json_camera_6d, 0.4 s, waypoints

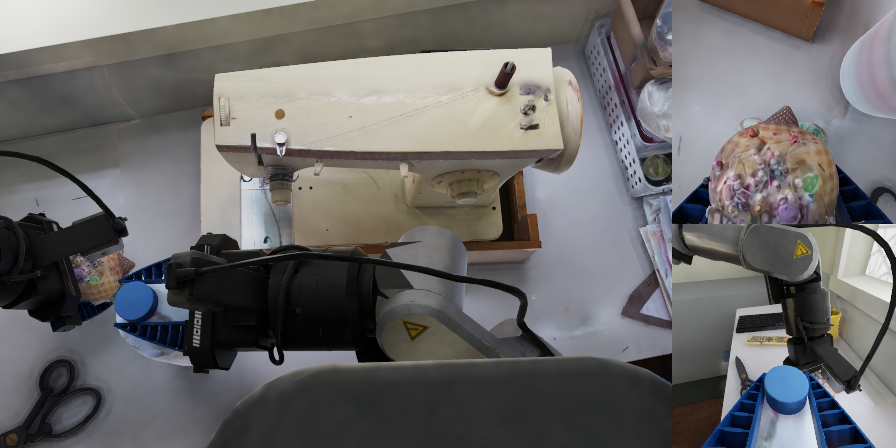R -192 75 652, -96 6 27, 1 -97 26, 37. L -300 64 850, 32 12 94, 40 89 -24, 76. Camera 900, 0 -26 -97
{"right": {"position": [-0.192, 0.075, 0.652], "rotation": [-0.278, -0.251, -0.927, 0.013, -0.966, 0.258], "gripper": 0.037}, "left": {"position": [-0.300, 0.064, 0.850], "rotation": [0.861, -0.451, -0.237, 0.396, 0.885, -0.244], "gripper": 0.076}}

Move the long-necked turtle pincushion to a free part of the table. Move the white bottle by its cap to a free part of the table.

{"right": {"position": [-0.278, 0.058, 0.654], "rotation": [-0.258, -0.302, -0.918, 0.188, -0.948, 0.259], "gripper": 0.000}, "left": {"position": [-0.373, 0.015, 0.866], "rotation": [0.872, -0.429, -0.236, 0.375, 0.895, -0.240], "gripper": 0.050}}
